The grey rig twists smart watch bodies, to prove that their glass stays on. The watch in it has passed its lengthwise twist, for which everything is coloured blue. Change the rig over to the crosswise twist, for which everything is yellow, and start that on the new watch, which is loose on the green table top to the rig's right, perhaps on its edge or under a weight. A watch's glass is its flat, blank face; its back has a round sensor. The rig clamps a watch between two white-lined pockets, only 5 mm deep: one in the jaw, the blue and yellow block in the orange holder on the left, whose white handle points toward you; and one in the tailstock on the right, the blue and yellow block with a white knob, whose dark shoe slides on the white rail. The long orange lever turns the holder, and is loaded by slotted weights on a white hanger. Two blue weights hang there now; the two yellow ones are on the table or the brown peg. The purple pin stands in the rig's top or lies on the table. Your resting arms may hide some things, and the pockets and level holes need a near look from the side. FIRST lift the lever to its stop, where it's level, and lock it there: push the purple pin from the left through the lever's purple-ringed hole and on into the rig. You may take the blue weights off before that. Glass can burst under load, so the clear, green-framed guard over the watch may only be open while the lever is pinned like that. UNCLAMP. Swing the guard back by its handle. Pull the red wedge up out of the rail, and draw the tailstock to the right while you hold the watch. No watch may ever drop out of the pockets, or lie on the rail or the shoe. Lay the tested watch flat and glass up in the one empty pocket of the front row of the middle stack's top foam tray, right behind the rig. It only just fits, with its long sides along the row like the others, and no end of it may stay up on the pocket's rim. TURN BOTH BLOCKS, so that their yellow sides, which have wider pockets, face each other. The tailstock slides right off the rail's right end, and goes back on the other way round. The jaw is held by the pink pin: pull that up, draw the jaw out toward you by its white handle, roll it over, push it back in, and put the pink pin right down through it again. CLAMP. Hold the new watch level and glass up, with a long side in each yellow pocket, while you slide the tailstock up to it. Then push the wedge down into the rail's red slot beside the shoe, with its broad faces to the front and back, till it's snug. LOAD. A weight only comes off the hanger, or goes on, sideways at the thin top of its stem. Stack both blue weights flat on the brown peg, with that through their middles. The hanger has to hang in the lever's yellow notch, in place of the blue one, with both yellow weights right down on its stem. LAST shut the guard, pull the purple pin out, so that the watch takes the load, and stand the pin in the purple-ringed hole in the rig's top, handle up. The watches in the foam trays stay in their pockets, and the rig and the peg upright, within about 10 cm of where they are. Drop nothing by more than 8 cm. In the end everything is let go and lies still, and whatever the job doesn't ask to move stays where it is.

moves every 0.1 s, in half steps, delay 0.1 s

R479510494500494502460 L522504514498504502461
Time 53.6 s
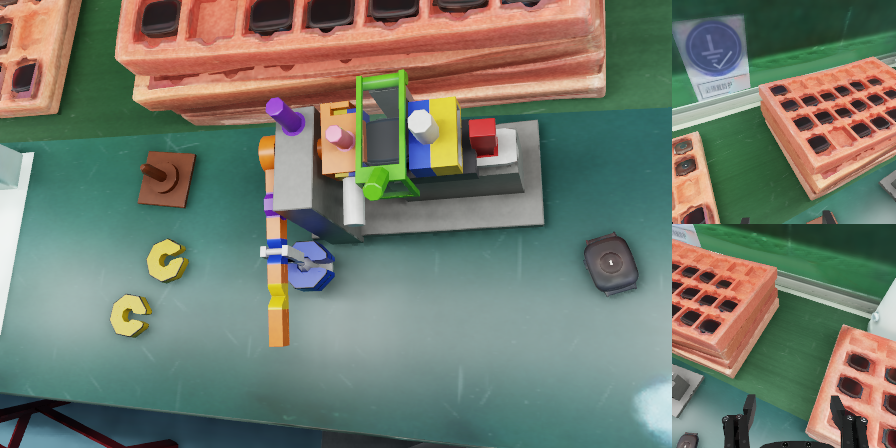C566 R561601304473558577595501532071e550606191 L354603320541560569588495452071e344603206

R460518486502490502460 L541506527497506506461
R423538475502480504460 L576508546497512512474
R391554466503472506467e461496436 L597512559496516515493e463474567
R379562459503470508479e461486426 L609512558494522517500e459464579
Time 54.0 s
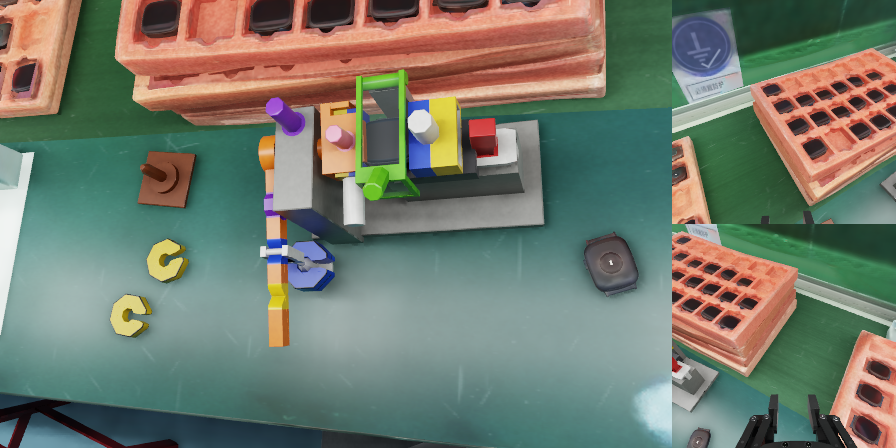C566 R544607300460553575588501547009e544608184 L370607330541566563584501446032e339600217

R382570453501470506492 L604516551492522521500
R380566455501470508500 L609514542493526525500
R380562457501470508500e476476448 L613512535491530527500
R378558457503470508500e490464451 L599510523491530527500
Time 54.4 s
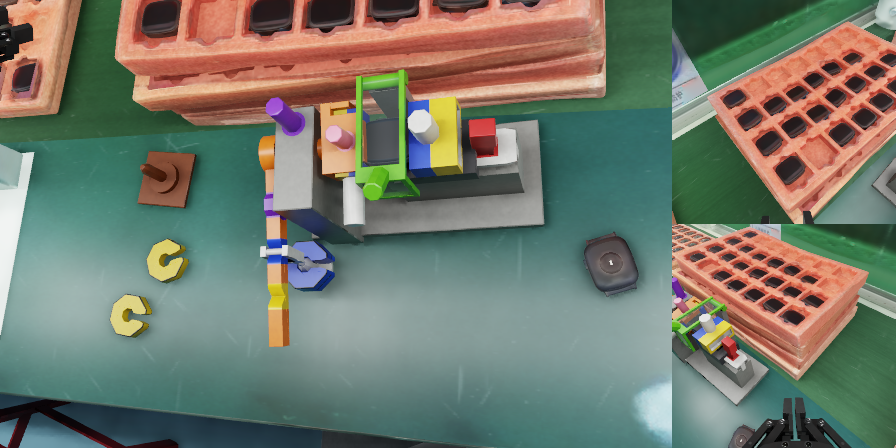C566 R524617293445549568578502562002e538606175 L390611337539576552573508432032e334591234

R378564454501468508500 L584506513493528529500
R378562455501468508500 L565506503493524529500e483390582
R378558457501470508500 L558504497493524527500e497394579
R378554457503470508500e515484494 L555502492493524529500e509396577
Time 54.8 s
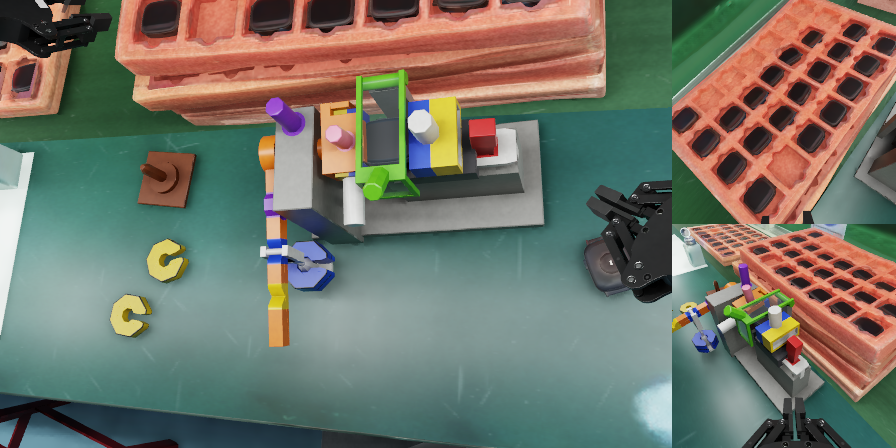C566 R500630284430546555562503578002e536602169 L406614337535585540558514419032e332574252

R378554455503468510500e523488503 L559502487493526529500e521390582
R380560451501466508500 L568502478492532535500e540378590
R380556457503468508500 L571502472490536537500e561370594
R379552459505470507500 L569502468491538541500e581370589
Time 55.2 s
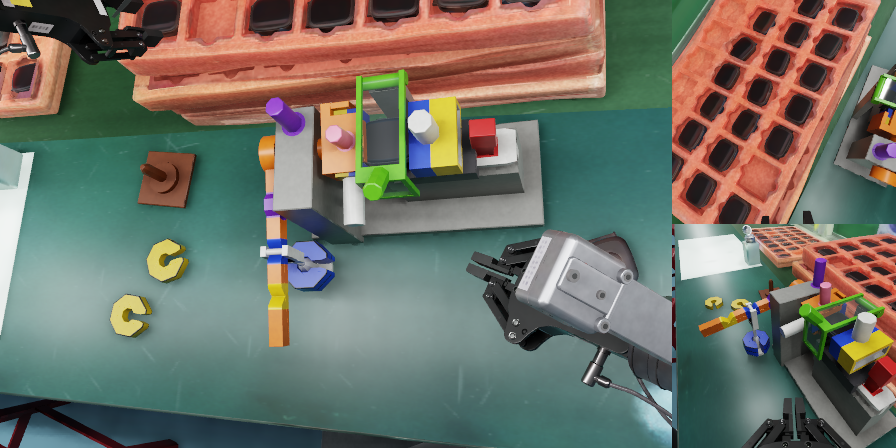C566 R476641276417541538543502590002e538603171 L419616331524594526536516408032e339554267

R379552461505470507500 L561500471492536539500
R389546464503472508500 L560502463490536537500
R398542469503474508500 L560506457490538537500
R427528478503482506500 L550504464492534533500
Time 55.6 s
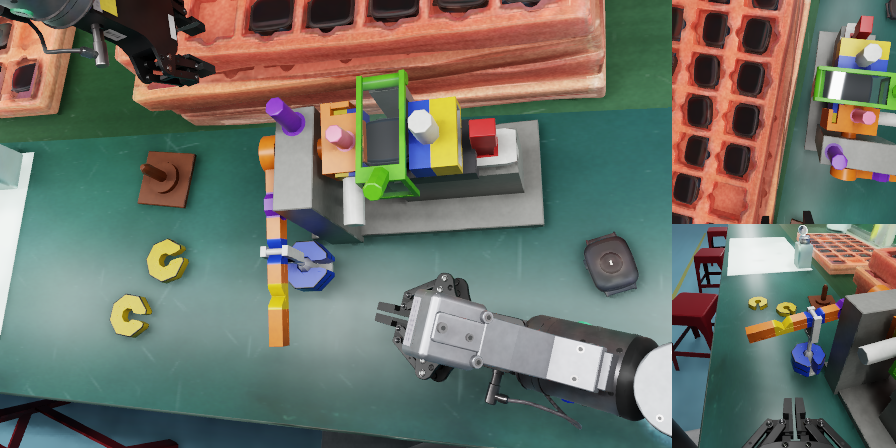C566 R454652268410536522524501597002e536609177 L432618322503599514506514401032e358533281

R452516485502488504500 L541504471493526527500e605426520
R475508493502494502500 L545504467491530531500e630422511
R490500497 L552504460490538539500
R496498498e511498507 L543504471493530529500
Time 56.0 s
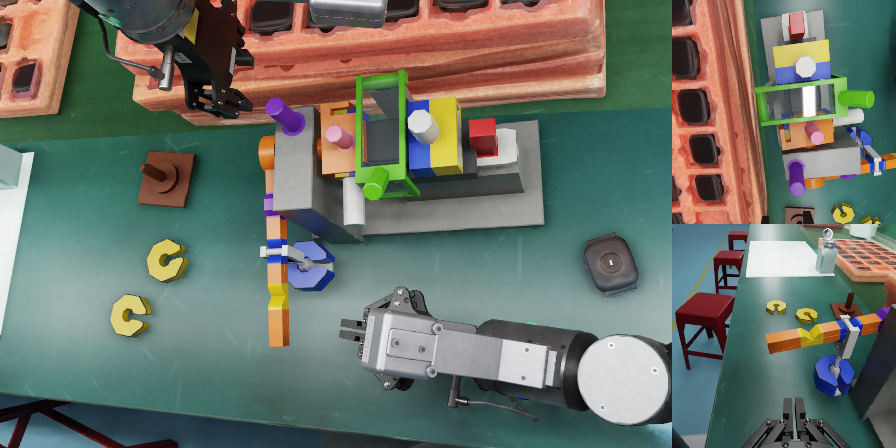C566 R449654267408535518519500598002e535612181 L442619313482598507481504402032e381520286

R496500498e511498507 L528502483496518519500
R496500496 L511500495499506508500e543482489
R496500498 L504500502e519488492
L497498506
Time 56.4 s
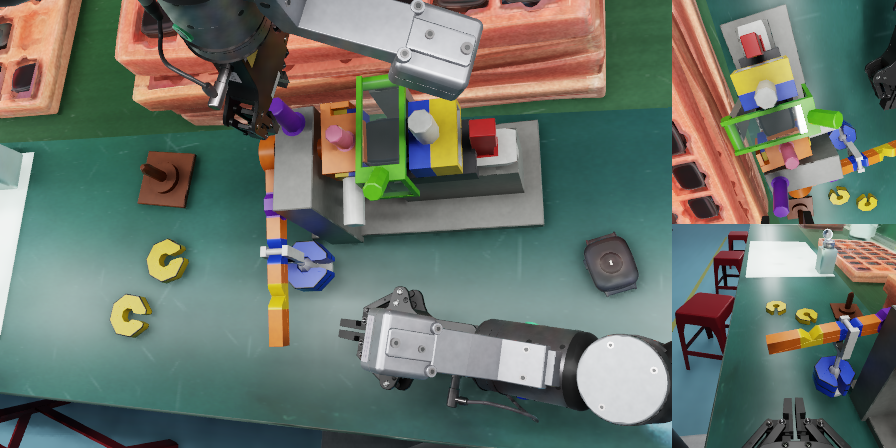C566 R448654267408535518519500598002e536612181 L445620311475597507473500404032e395515285

hold
hold
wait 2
R478500501 L498514502
R458500501 L492528503
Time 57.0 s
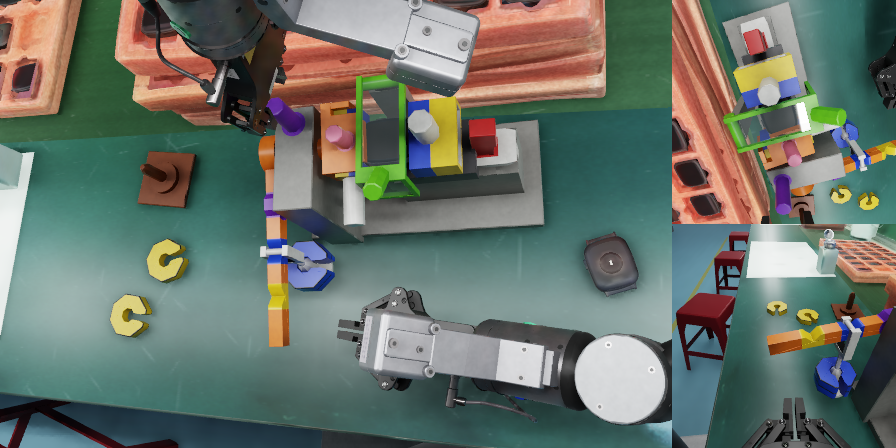C566 R447655266408535518519500598002e534613182 L445620312476597508473501404032e395516285

R438494501 L486548502498502500500
R430494502 L480562504
R450480500 L484552500
R476472499 L490534497
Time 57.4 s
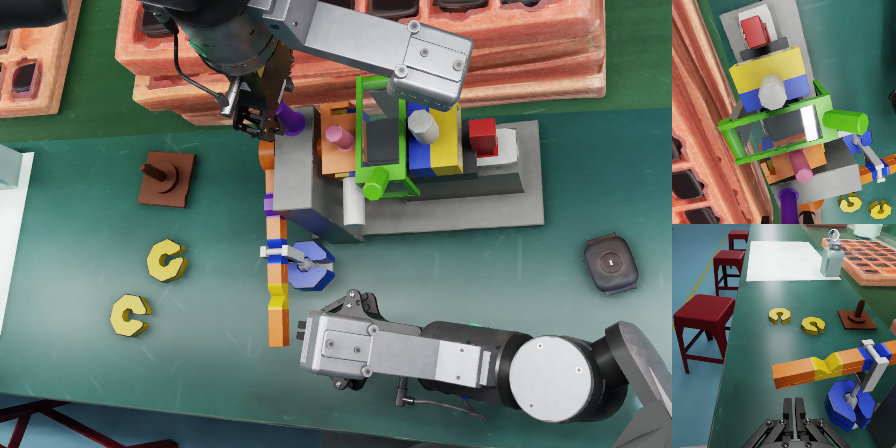C566 R435654266408535518519500598002e530615183 L443630313475597508472501404032e395520288

R494470499 L496516498500502500468e506500501
R498470496 L496506498500502500468e508494497
R500470496 L498500498500500502482
R500470498 L498500500500500502483
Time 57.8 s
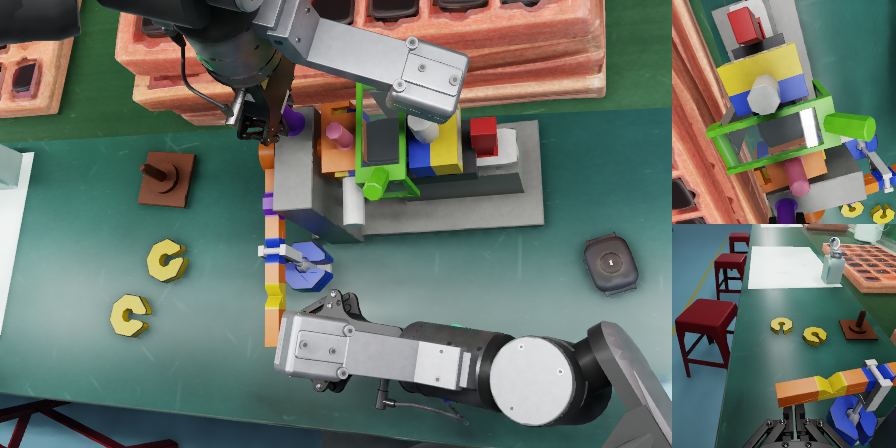C566 R434649266408535518519500598002e530615182 L442632313475597508472500404018e395521288

R502480500 L498500500500500500483
R502490504 L498500500500500500483
R504496504
R504496504
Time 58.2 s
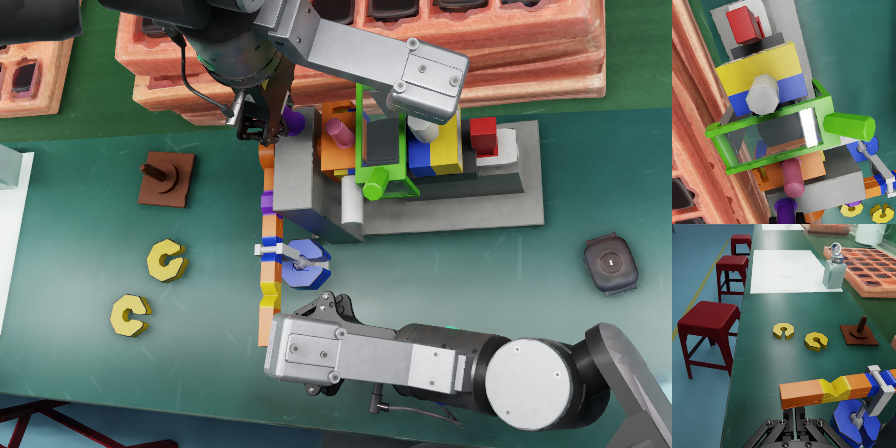C566 R434647265408535517518500598001e530615182 L442632313475597507472500404018e395521288

R504496504
R504496504
R502496504
R502496504
hold
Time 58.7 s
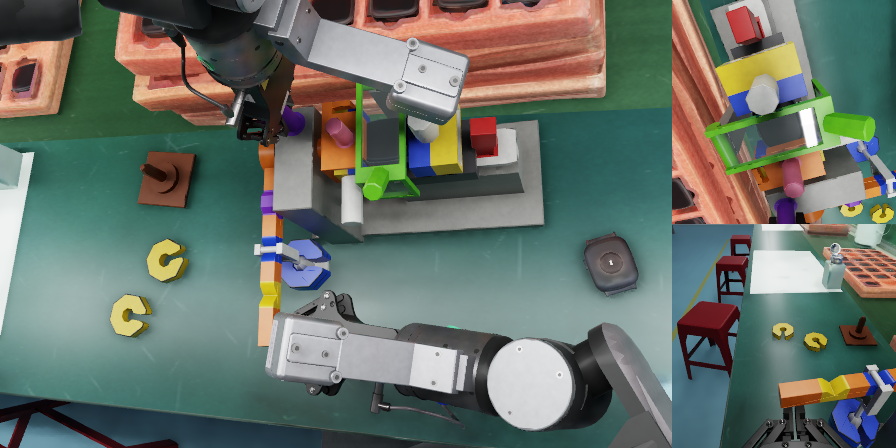C566 R434646265408535518519500598001e530615182 L442632313475597507472500404018e395521288

hold
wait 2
L500480500
L500460500
L500444502
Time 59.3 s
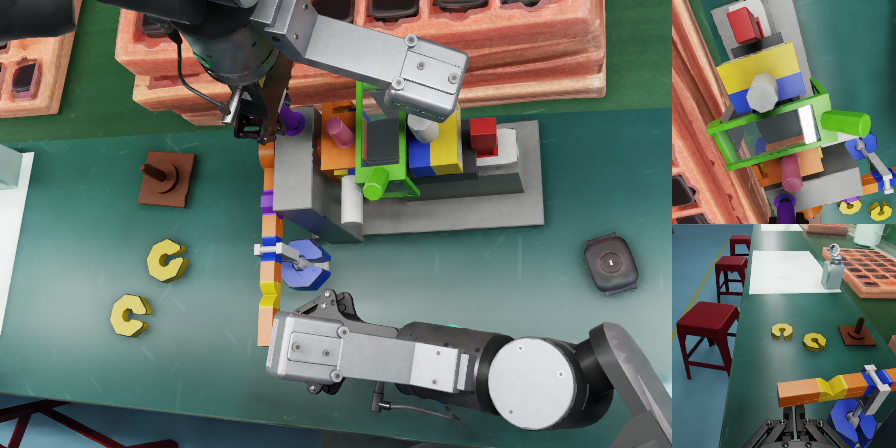C566 R434646266408535518519500598001e530615182 L442628313475597507472500404018e394519287

L500436500
L491454493498498486490
L485478488497498474490
L460494470492494451490
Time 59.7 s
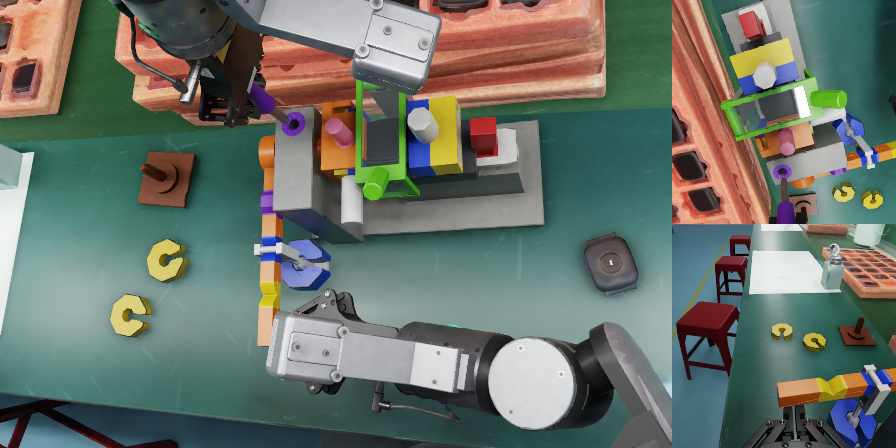C566 R434646266408535518519500598001e530615182 L440620312483598507473502404018e381516280

L445498458488492431490
L436498449486488427490
L436498451486488427490
L445512458487488425490e329662344
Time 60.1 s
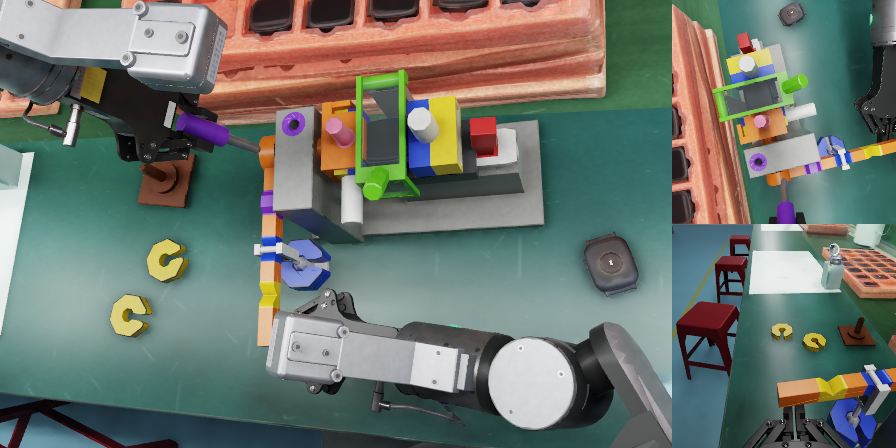C566 R434646266408535518519500598001e530615182 L428619304532595499479506402018e344530264

L448526464485484423490e377674337
L462554468483484421490
L468572482485484425490
L468582482482486434490
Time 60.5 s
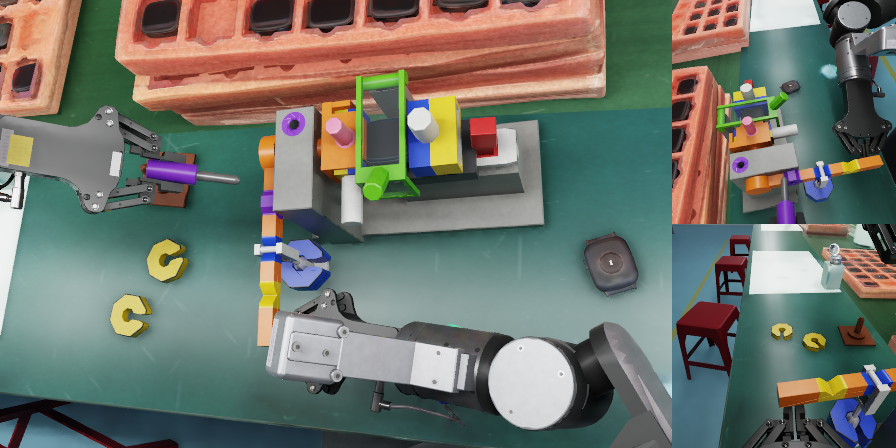C566 R434646266408535518519500598001e530615182 L420628298582556497492507401018e326554244

L468582484483488442490
L476572485487492455490e516542556
L482564484488494467490e517556544
L505534491494494479490
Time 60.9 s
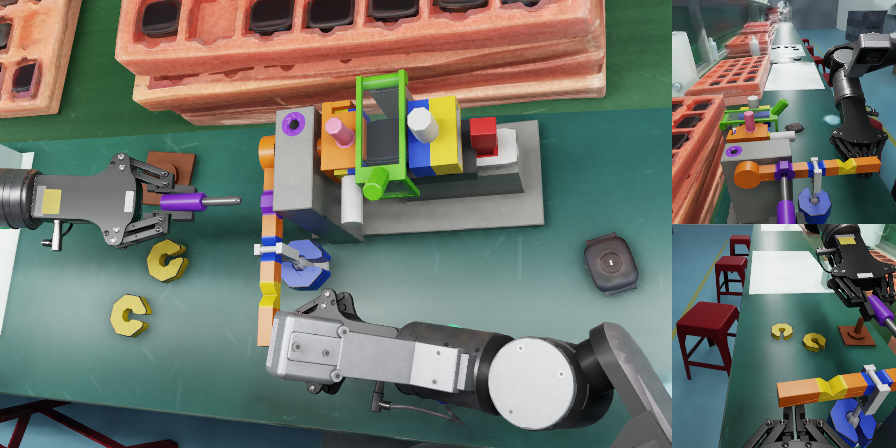C566 R434646266408535518519500598001e530615182 L417638296596529499498502400018e327559249

L519524492495498494490
L518500500
L508496501
L502496502
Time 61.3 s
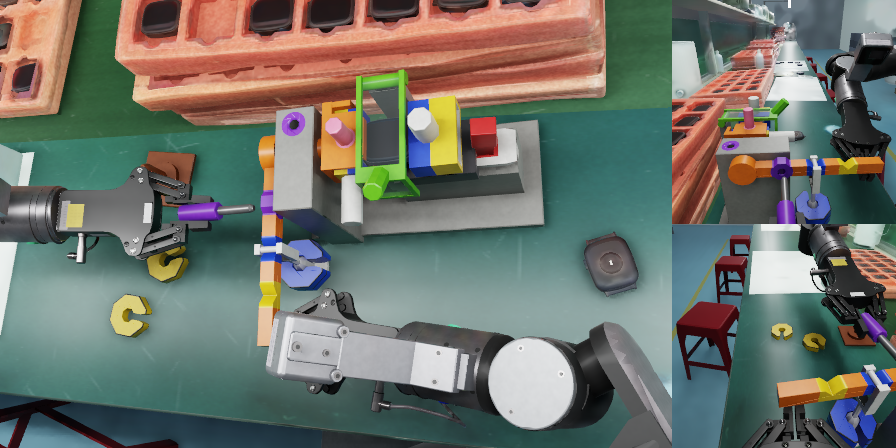C566 R434646266408535518519500598001e530615182 L419641295596527499499499400018e329562252

L502496502
L502496502
L502496502
hold
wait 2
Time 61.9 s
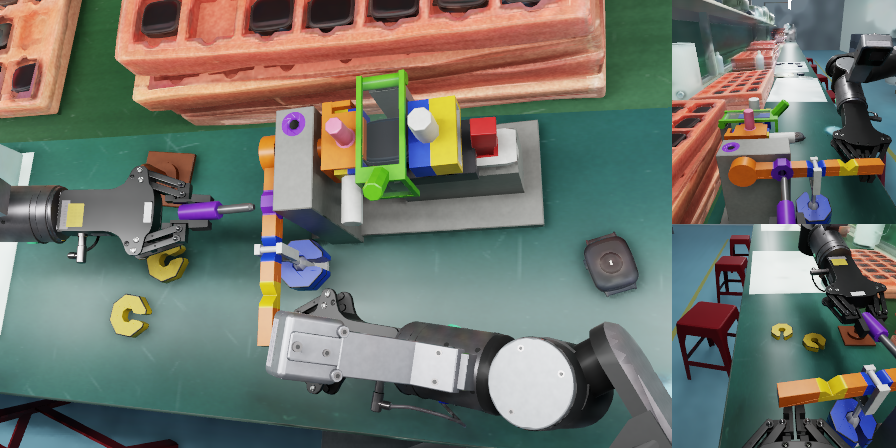C566 R434646266408535518519500598001e530615182 L419641295596526499499500400018e329562252

hold
L510502501500500504490
L518506502501502508490
L526500501
L530498503
L532498500e502512502
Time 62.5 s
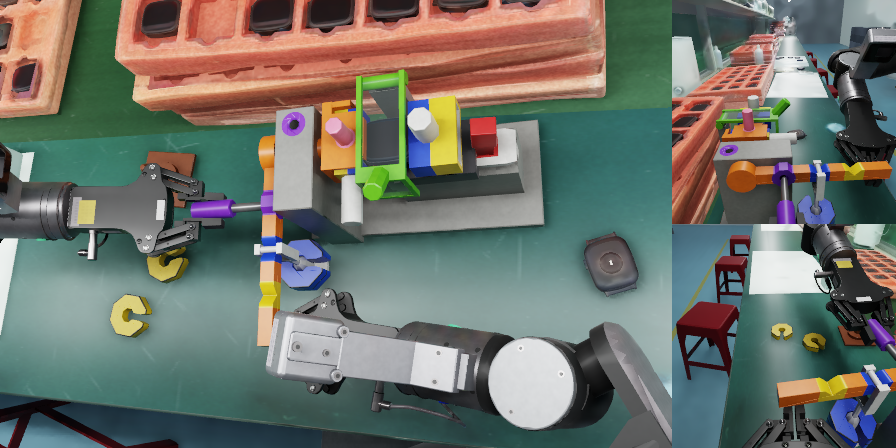C566 R434646266408535518519500598001e530615182 L424641295596529499499500400018e329563253

L532500498e502514502
L530502499
L528500499
L516500498
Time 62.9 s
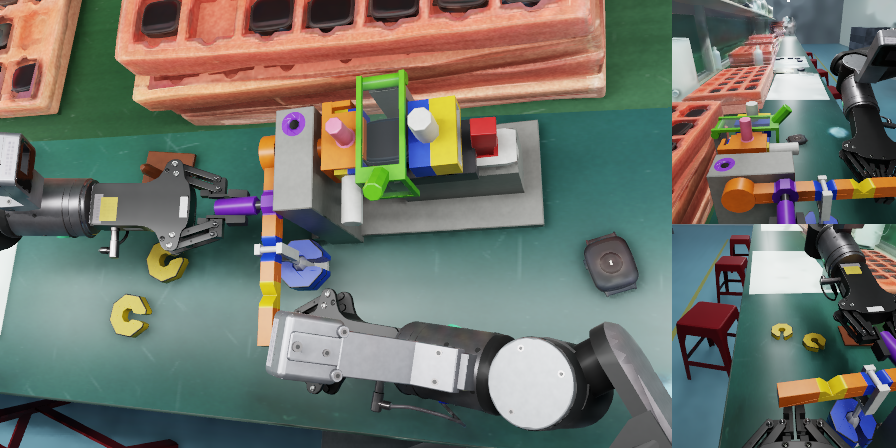C566 R434646266408535518519500598001e530615182 L430641295596529498498500400018e330564254

L504500498
hold
hold
L500502500500500500514
L500502500500500500506
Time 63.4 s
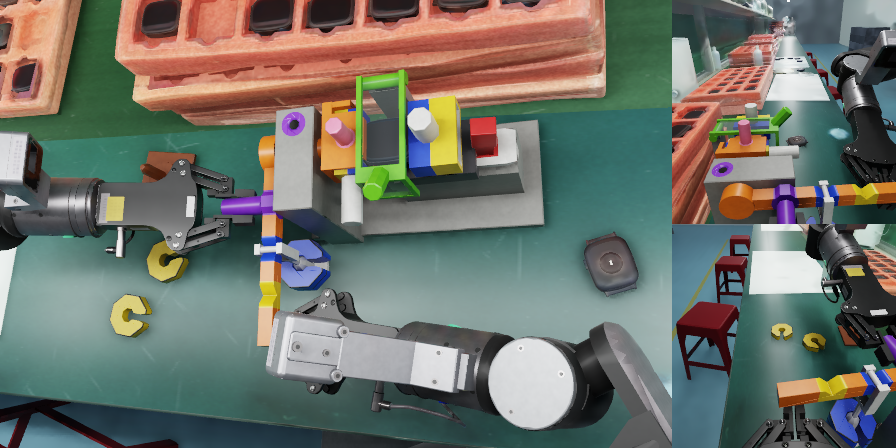C566 R434646266408535518519500598001e530615182 L431641295596529498498500400019e330565255

hold
hold
hold
hold
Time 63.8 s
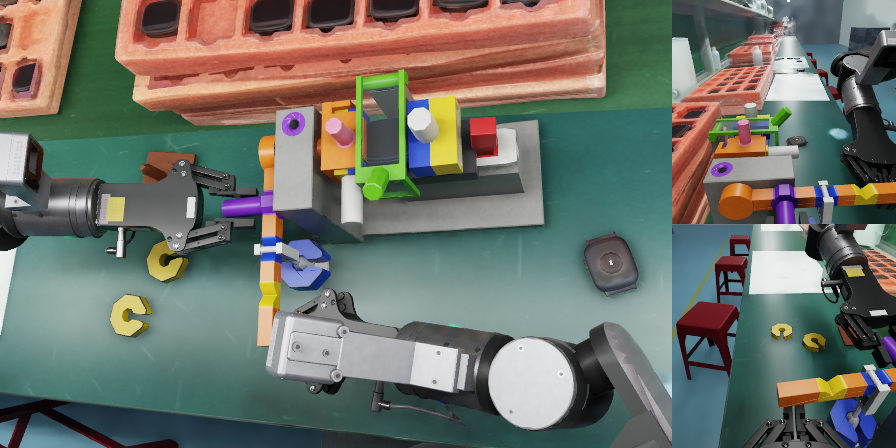C566 R434646266408535518519500598001e530615182 L431641295596529498498500400024e330564254

hold
L480494500500500500526
L460488501500500500526
R502510500 L455480507509504505516
R504518500 L462476506519512508500
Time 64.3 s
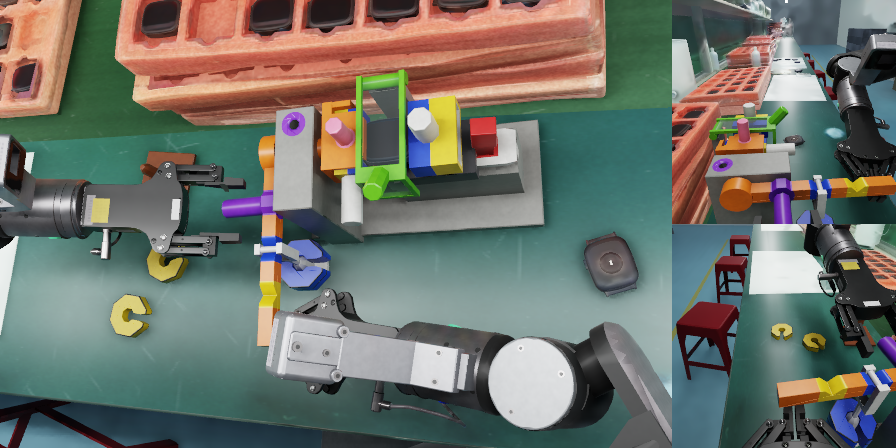C566 R435647266408534518519499598001e531614181 L424639294595532495494504400049e329562252

R532516498 L479460508540532512500
R558510495 L487448508558548516500
R589506502508496501534 L490436517568554516500
R606496510521492504534 L491434513571556518500
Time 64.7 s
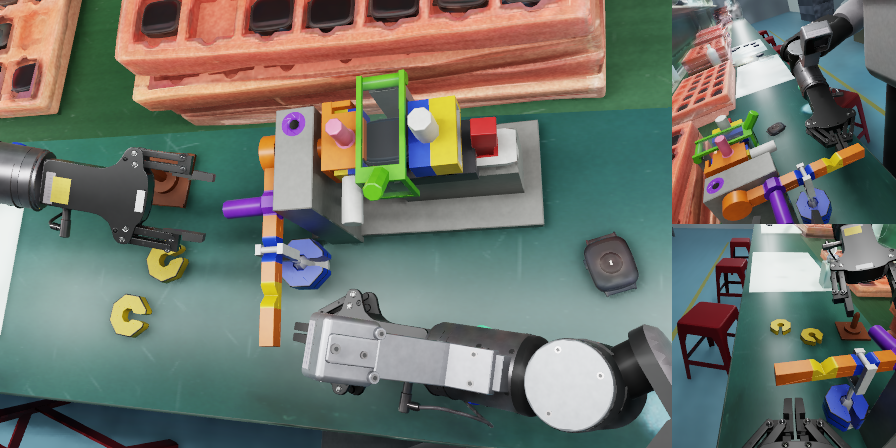C566 R447645266406529517516494599021e536612182 L421630295585549479457539419049e328559250

R620496531535488506523 L494434515571558520500
R623488540548482511506 L493434513571558520500e498492496
R621482559551484510500e567488573 L493432511571558518500e500494496
R612478566550486510500e570486587 L495434507569558518500
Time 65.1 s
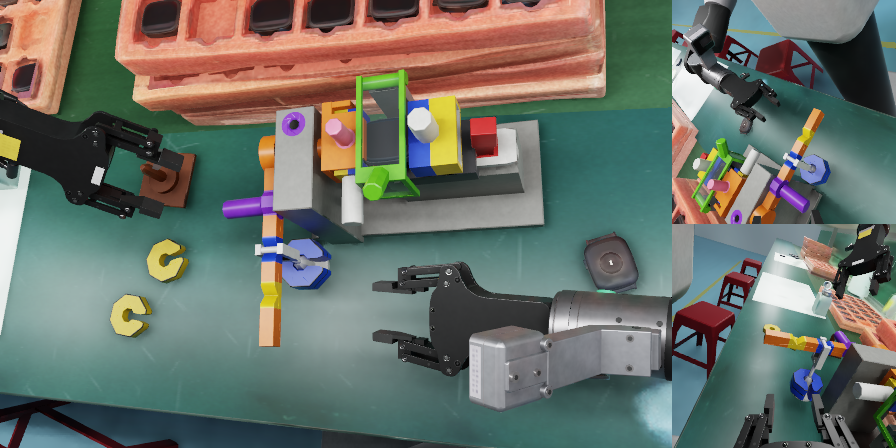C566 R470639274402513513508462592035e545610191 L418619296565573477424559472049e328555250

R574472568545482507500 L493436509571558520500
R539468576543482507500 L495434509571560518500
R495460577542484511500 L495442509562556517500
R464464571535488510500e495516599 L497448508556550516500
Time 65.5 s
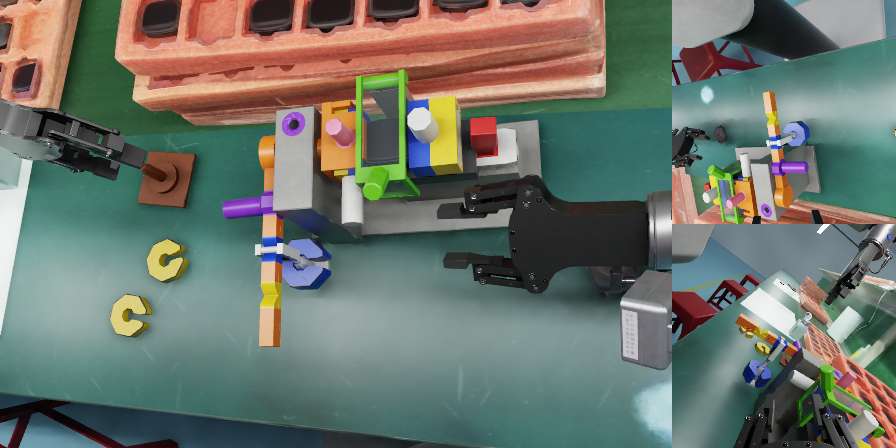C566 R477633287400504505502438578035e550611206 L416609298548587491417549527049e328553251

R440476543521490508500e494508567 L508466515540544516500
R436496517510494501500 L516482520530536517500
R458502503 L510492515515522508500
R468500498e508494513 L527496509509534511500e548358529
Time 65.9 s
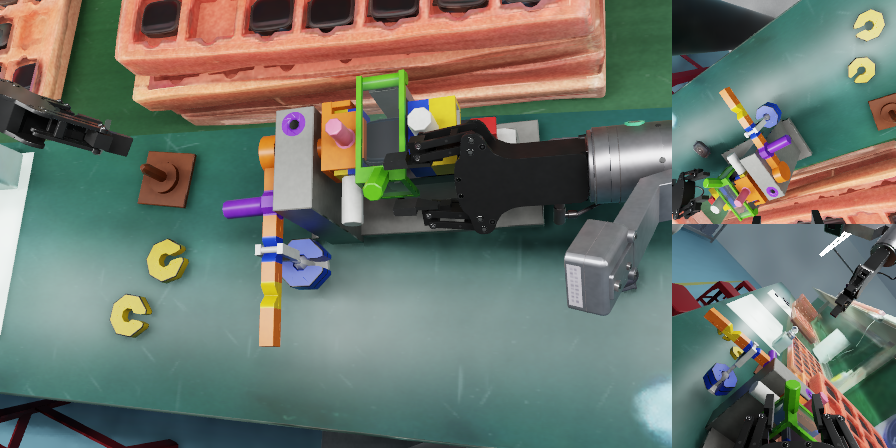C566 R466629293400499502502429570035e548614217 L419604301539592500424532556049e333545257

R466504498e514490515 L539498522517550522500e579350557
R477508493498496496476 L557512526522568532500e611368588
R491506493498496498476 L569526522520578536500e630404600
R498506496500498498485 L560534511511562527500e608452582
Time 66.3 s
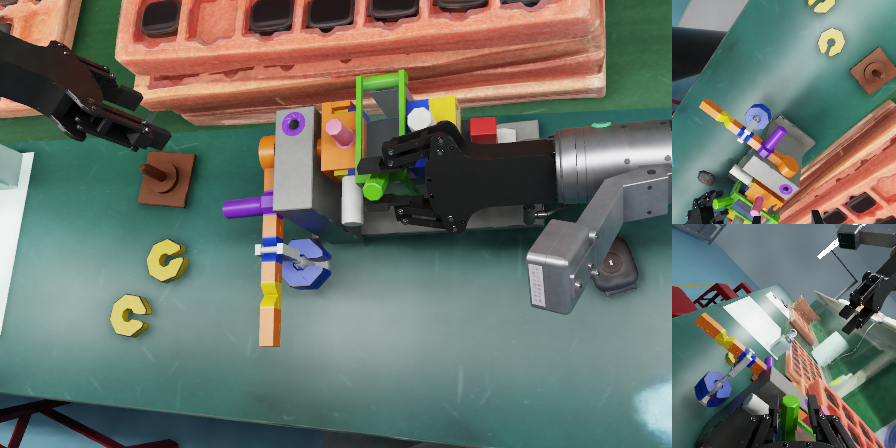C566 R462629293400499502502429571017e549613218 L430608306520598499455510589049e348526270

R500506498500498498495 L547534503506542517500
R500506498498500498495e515488508 L535530504504532514500
R500504498498500500495e517486508 L534528500503530510500
R500504496500498498505 L541536503504536514500e586470528
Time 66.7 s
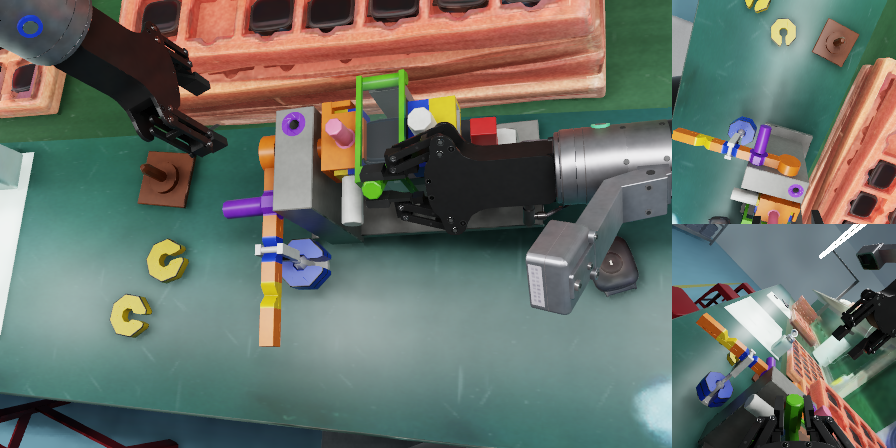C566 R462629293400500502501430571017e550613219 L436613307511599499475504597049e364521279

R500504498 L549544505504546518500e618458527
L531532509508536517500
L519520506505522511500
L510508503500510504500e536482498
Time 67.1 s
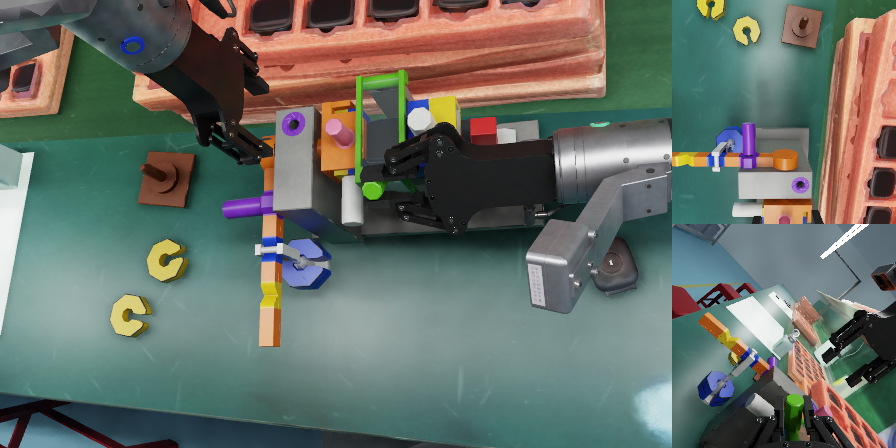C566 R462629293400500501501430571017e550612219 L444620307501600501500499600049e379517283

L504504502e517486494
L496498504
hold
hold
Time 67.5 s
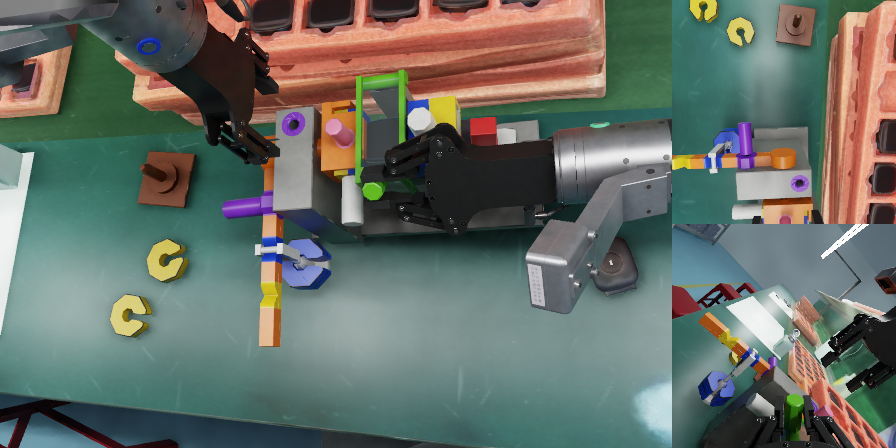C566 R462629293400500501501430571017e552611220 L444620308500600500501500600049e382515283

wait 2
R498486504484500502500
R499474510470500501500
R501446528442500501500
R501426544418500501500
R501430562409500498500
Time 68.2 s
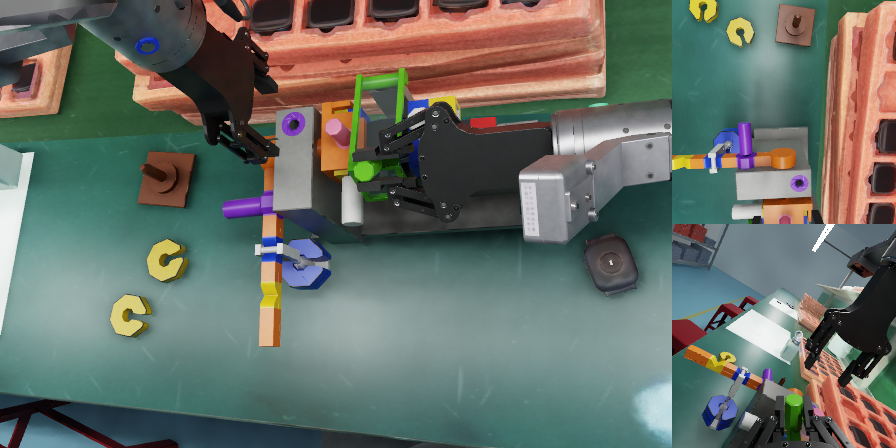C566 R462620298400499501501467594016e555607225 L444620307500600500501500600049e382515283

R500436574405500499500e511472563
R502454586405500499500e496480573
R500466593405500499500
R501486599405500501500
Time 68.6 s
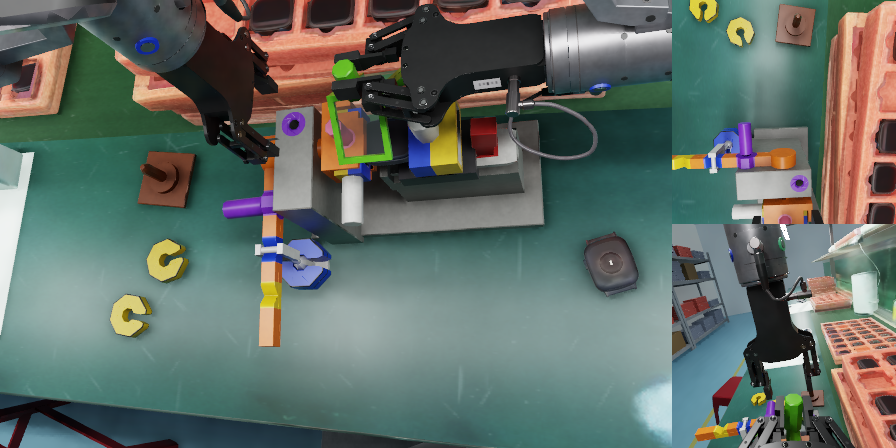C566 R463609314400499501501539592016e555602238 L444620307500600500501500600049e382515283

R501502600405500501500
R501522599403500499500
R501538595403500499500
R501546576415502500500
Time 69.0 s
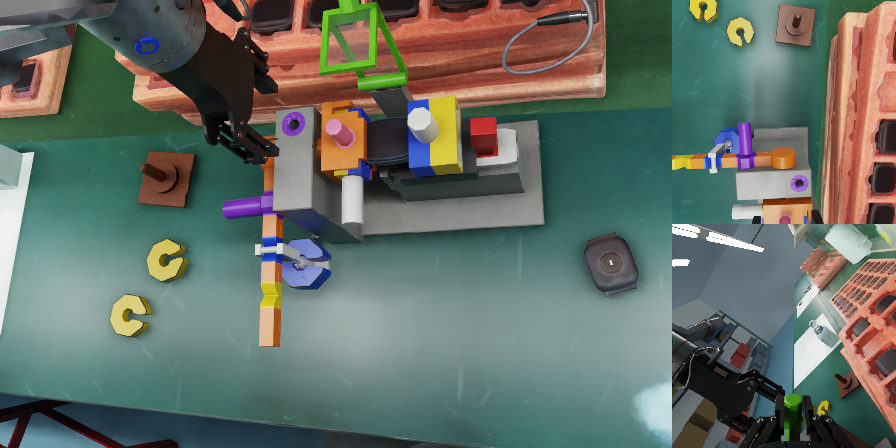C566 R463613335400499501499593536016e545600256 L444620307500600500501500600049e382515283

R501550560427502498500
R501538540450502500500
R499526524470500499500
R499512510488498497500
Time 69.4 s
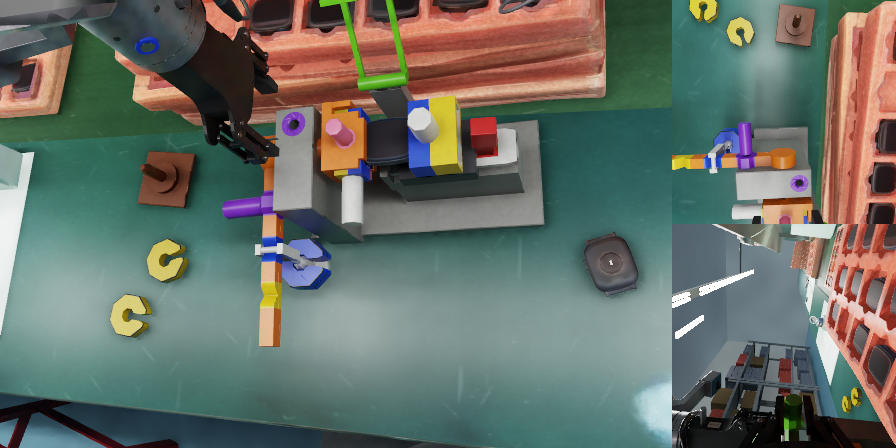C566 R463620341400498502498600504016e539597265 L444620307500600500501500600049e382515283

R499504506
hold
hold
hold
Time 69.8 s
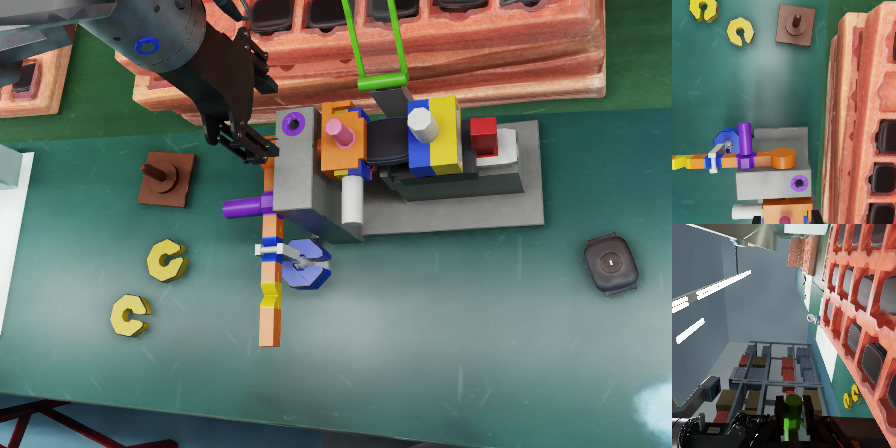C566 R463621342400499501500600503017e538594267 L444620307500600500501500600049e382515283

hold
R498498500500502500514
R498498500500502500509
R502494500
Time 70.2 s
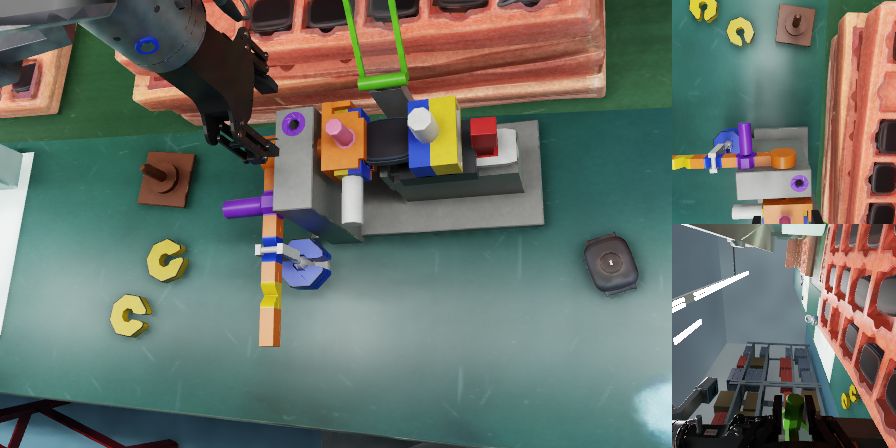C566 R463621342400500501500600503026e539595267 L444620307500600500501500600049e382515283

R502496504
R502498504
hold
R522496499500500500509
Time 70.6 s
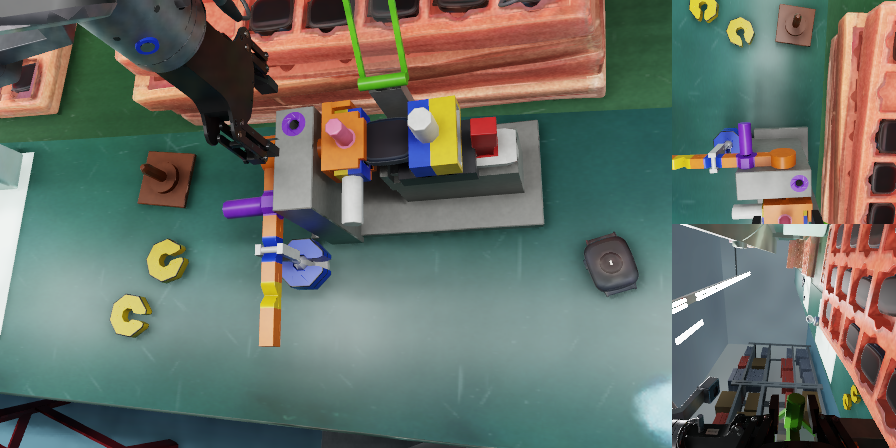C566 R463621342400500502500600503026e539594267 L444620307500600500501500600049e382515283

R546500499500500500509
R560492499504500498506
R564482497507498495500
R564472483519498494500e553456486
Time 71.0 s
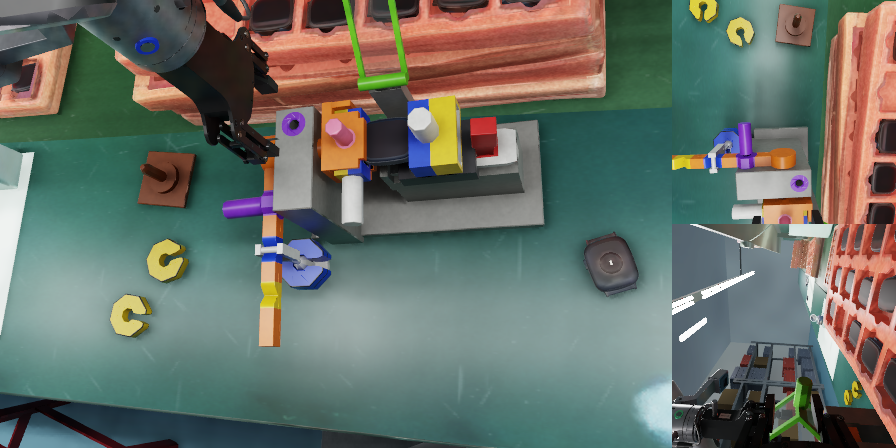C566 R473616342400498501498600506034e544590265 L444620307500600500501500600049e382515283

R565472466527498493500e569452470
R560492429545494489500
R556508405561492487500
R541538405569490488500
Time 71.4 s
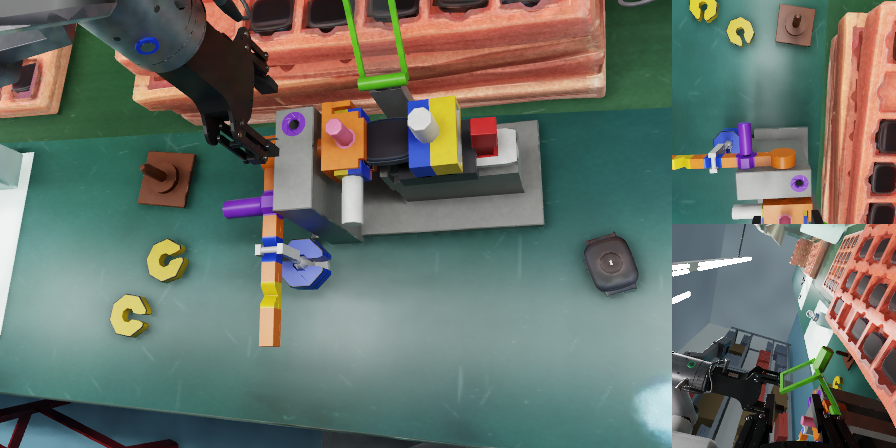C566 R485612330400504499504591541034e557583257 L444620307500600500501500600049e382515283

R530560414577488487500
R521578423579486485500
R519582437581488487500
R516582442579490489500
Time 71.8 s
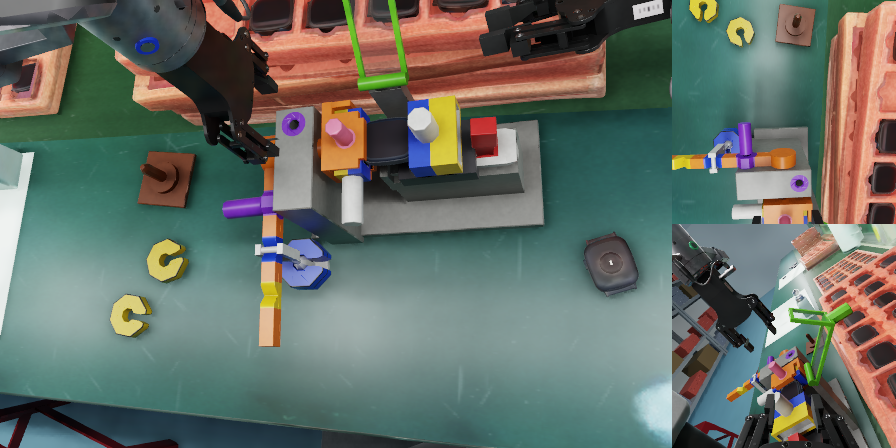C566 R490625317401515498505548588034e565579247 L444620307500600500501500600049e382515283

R516582442573490490500
R509562455555492492500
R503544470542496495500
R480528482524498497500
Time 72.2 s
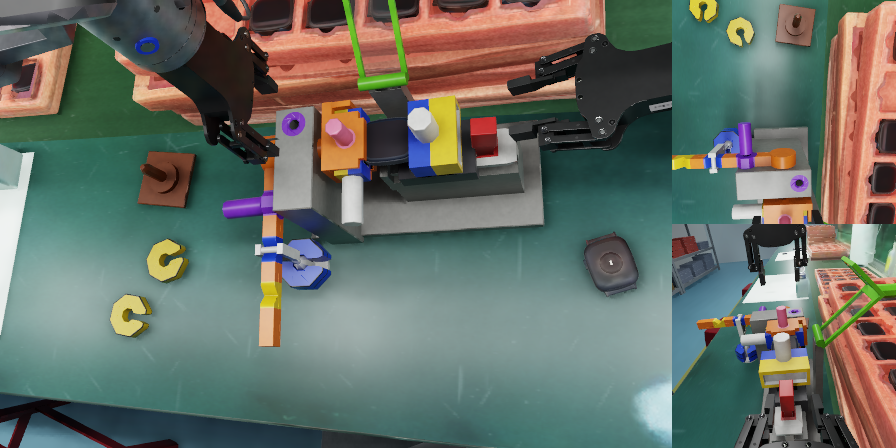C566 R492638308402522501501504600034e567581242 L444620307500600500501500600049e382515283

R461522490508500499500
R455512493
R459512493
R477510493496498500465
